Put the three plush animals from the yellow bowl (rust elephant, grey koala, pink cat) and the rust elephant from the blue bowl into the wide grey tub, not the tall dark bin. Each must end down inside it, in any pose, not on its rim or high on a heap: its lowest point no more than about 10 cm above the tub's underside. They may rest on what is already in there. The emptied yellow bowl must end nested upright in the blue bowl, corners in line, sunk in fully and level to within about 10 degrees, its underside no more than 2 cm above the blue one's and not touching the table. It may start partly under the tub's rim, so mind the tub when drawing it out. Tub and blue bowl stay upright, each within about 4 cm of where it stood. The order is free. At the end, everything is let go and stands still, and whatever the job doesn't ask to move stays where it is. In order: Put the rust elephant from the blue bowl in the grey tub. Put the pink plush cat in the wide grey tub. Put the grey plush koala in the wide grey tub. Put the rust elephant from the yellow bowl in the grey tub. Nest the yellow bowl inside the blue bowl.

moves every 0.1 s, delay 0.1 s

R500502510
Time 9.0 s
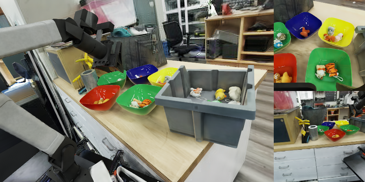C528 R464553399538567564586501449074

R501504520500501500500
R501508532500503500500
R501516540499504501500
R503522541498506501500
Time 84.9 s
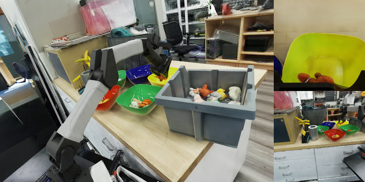C528 R517593447545577545566505425053

R501487501
R500506499
R499514498497500502500
R499514498498500502500
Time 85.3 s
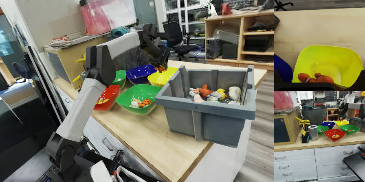C528 R518580449549571550566507425053

R499512499
R499513498
R499511498
R500508499
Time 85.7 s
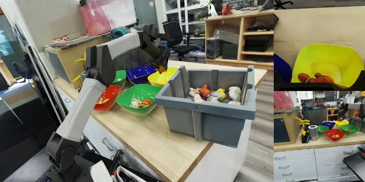C528 R517582448549572549566507425053

R500504500
R500504500
R500504500
R500504500
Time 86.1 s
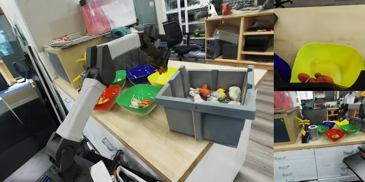C528 R517583448548572549566507425053

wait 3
R499492496
R499484491499499500500
R497473483499498500500
R498460478500497499500
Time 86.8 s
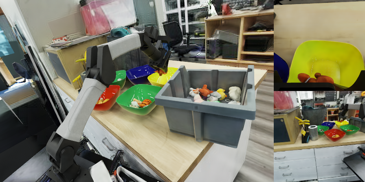C528 R517585446547575547565506425053

R497449473501495498500
R496441470501494497500
R495442468501493497500
R495448467500493497500
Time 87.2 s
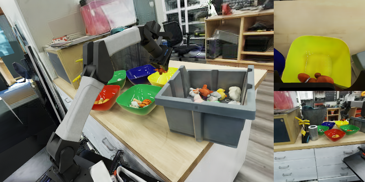C528 R517577437544578545566506425050

R494457464499492498495
R494463463498491499495
R496467461497491499495
R500500500500500500495
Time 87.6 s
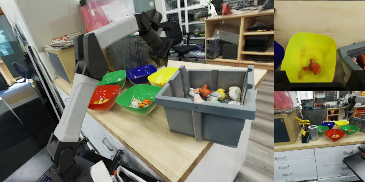C528 R517568427542579545569505428041

R500500500500500500495
R497503502499500501495
R494505501498499502495
R496503502499499501495
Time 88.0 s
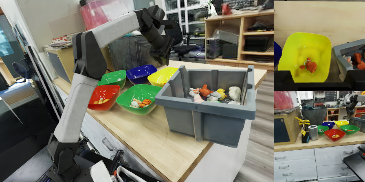C528 R518566423541579545569505428030

R497503502499499500495
R497503502499499500495
R496503502499499500495
R497503502499499500495
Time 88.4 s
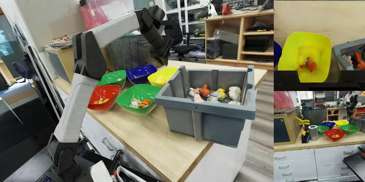C528 R518566422541579545569505428021

R497502502499499500495
R497500503500499500495
R498500503500499500495
R498500502500499500495
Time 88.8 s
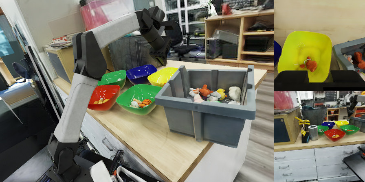C528 R518567423541580544569505428009

R499500501500500500495
R500500500500500500496
hold
hold
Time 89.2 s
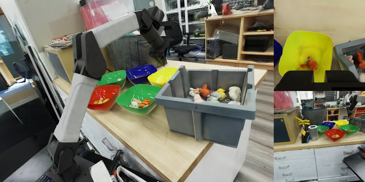C528 R517567423540580545570505428000

R496508504499500501500
R493516508498501501507
R487529513496501503500
R484537515495503504500
R490530511496503504500
R493536510494505504500
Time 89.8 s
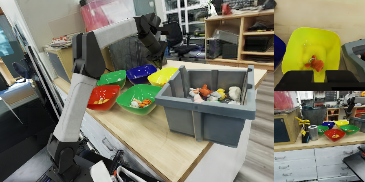C528 R513573428538581544571505430000

R495540510493506505500
R495540512493506504500
R496539516495505503500
R499536518498504501500
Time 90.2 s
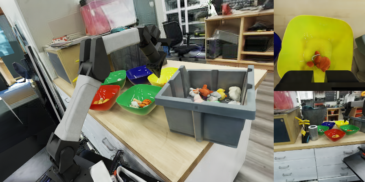C528 R510584431534586538569504428000

R503524514500504500500
R506522512500504499500
R508524510500503498500
R509520510501503498500
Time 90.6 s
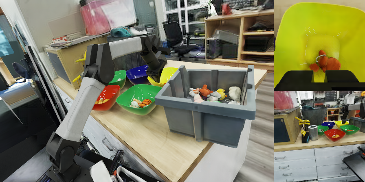C528 R508596435532588534568504427000

R505518506
R504514503
R505511504
R505510506500502499500
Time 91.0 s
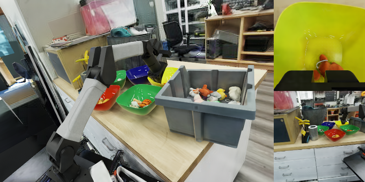C528 R509600438534587535567504426000

R506509509501502498500
R507508513503502497500
R509507517505501496500
R509507519505501495500
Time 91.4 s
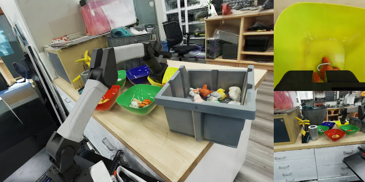C528 R511603441535586537567504426000

R509508519506502495500
R509506520506502495500
R509506518506502495500
R509509516505502496500
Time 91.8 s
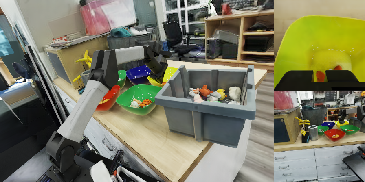C528 R513604447539581543568506427000

R509510516504502496500
R508511513503502498500
R508508514503502497500
R506495506502503498500
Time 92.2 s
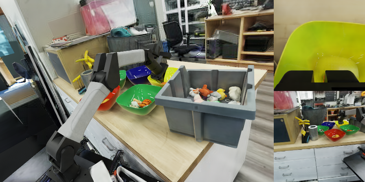C528 R515607452542578547568507427000

R503483498502503498500
R501467489502500498500
R498453481501497497500
R500435476502489495540
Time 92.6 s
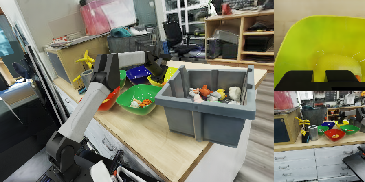C528 R513609451541579545568506427000

R502424472504482493540
R503425466504477493540
R506433459503476493532
R506453469502483495517
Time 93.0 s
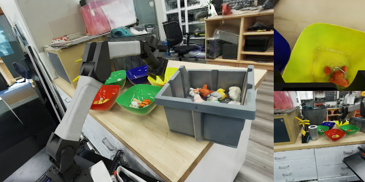C528 R511593443536578552579504439055

R503471482502489497505
R500484493502493498500
R497488495501495499500
R499485496502497499500
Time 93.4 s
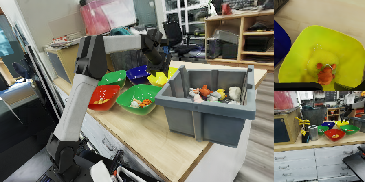C528 R513587437532577555585503447067

R501483497502498498500
R501483497
R501485498
R501489498
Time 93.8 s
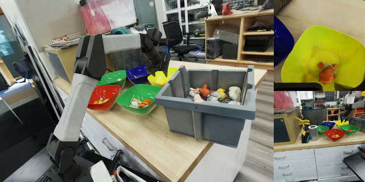C528 R513585437531576557586503449067

R501496499
R501503499
R501506499
R501505499
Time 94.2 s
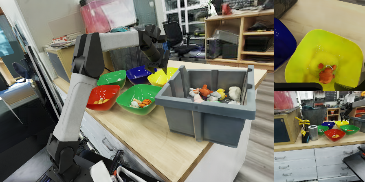C528 R512582437532575558586502450067

R501505499
R501505499
R501504500
R501504500
R501504500
R501504500
R504508500498503500500
R506513501497505500500
R510520502495510500500
R513527503492514500500
R515532504490517499500
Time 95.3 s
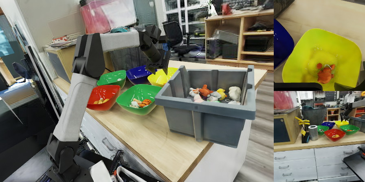C528 R514584437534576555585501447067

R516533505489519498500
R514532509491518496500
R512531512494516495500
R508530510496512496500
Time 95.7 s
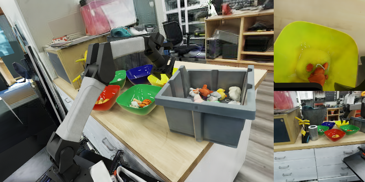C528 R519594436542581540575494434067

R507530507497508498500
R506526507498505499500
R505523509499503499500
R504518509
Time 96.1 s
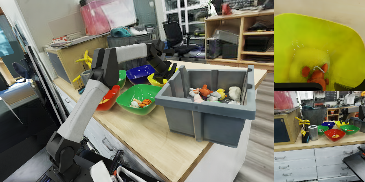C528 R521602437545583534570491429067

R504515508
R505512509501500496495
R507511510501499494495
R503514505499499496500
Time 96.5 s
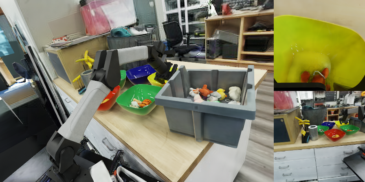C528 R523603439548580536570490429061

R500515502497498495496
R502513503497496493495
R501508503497496492500
R500501505498496492500
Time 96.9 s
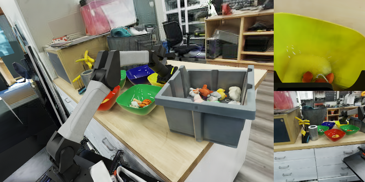C528 R525608440551578537570488429054

R500501504497496493500
R498502503497497495495
R496502502497498497495
R495502501497499498495
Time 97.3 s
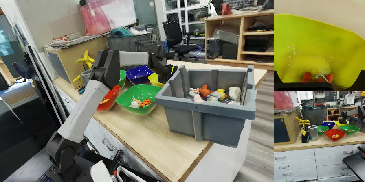C528 R527608441555574540571484432052

R495502500497499498495
R495502500497499498495
R496502499497499498495
R496502499497499499495
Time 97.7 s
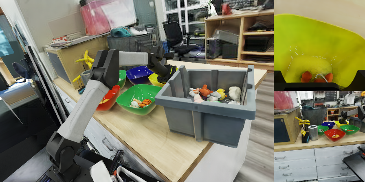C528 R526608442555573540571483432047

R497502499498499500495
R497502499498500500507
R497502499
R498502499
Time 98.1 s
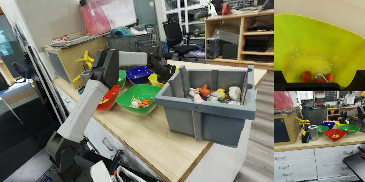C528 R526608442556573539572481433046

R498502499
R498502499
R499502500
R499502500
hold
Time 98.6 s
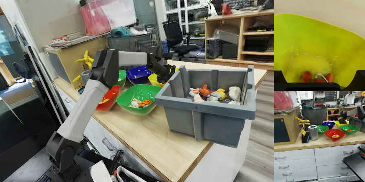C528 R526608441556573538571480433046

hold
hold
hold
R499501501501500501504
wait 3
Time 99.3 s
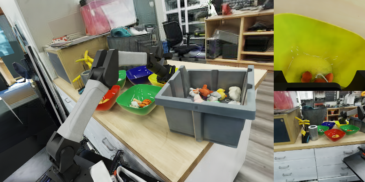C528 R526608441556573538571480433045

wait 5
R501495502
R502490503501500499500
R504478507503500497500
R506467511506500495500
R507452513509500493500
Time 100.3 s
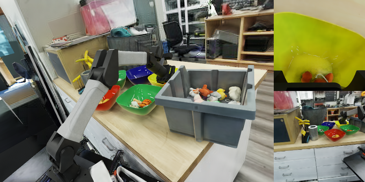C528 R525608440555575537572480433045

R508437516511500490500
R507424515513500489500
R507426514513500489500
R506420512513500488500
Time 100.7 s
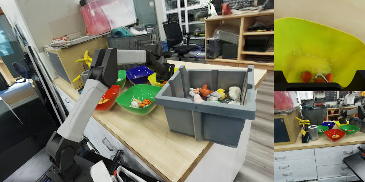C528 R525605441555574538572480433045

R505437510511500490500
R504454508508500492500
R504467507506500494500
R504473506505500495500
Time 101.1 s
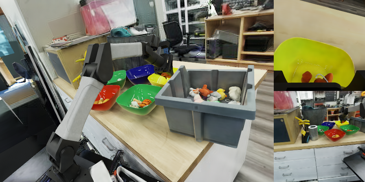C528 R525592443559568543571481432045

R504472506505500494500
R504472506505500494500
R504473506505500495500
R503475504504501496500
R504481503503501497500
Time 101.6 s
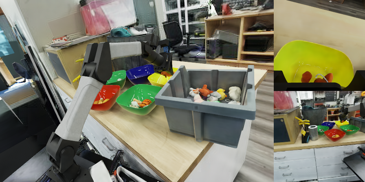C528 R525589444560566545571481432045

R504488502502501497500
R504493502
R503495501
R502496501
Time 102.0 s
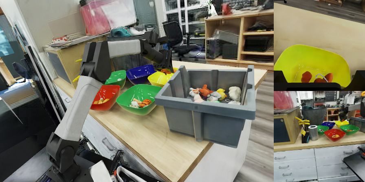C528 R526586444562564545570481431045

R501497501
hold
hold
hold
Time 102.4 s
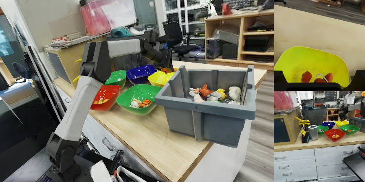C528 R526585444563563545570481431045

R499492496500499501500
R497483492499499502500
R495472484499498503500
R495461480500497503500
R494458475501496503500
R494460472501496504500
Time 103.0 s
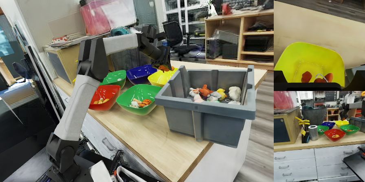C528 R522578440559567544571481433045

R496469465500496505500
R496481461498496507500
R495493459496496509500
R493500458494495511500
